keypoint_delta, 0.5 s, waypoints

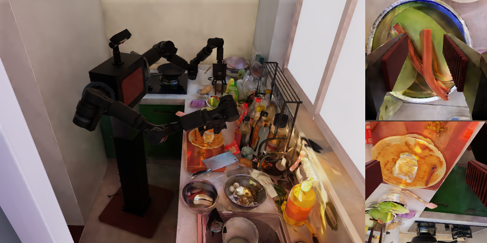R 145 887 1177, -12 87 48, -97 0 -24, 85. L 265 948 1756, 1 96 -28, -100 0 -4, 39. Camera 1084, 0 56 83, 100 0 0

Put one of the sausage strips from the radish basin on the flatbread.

R499501502505500501496500499 L499527492513501501487501500
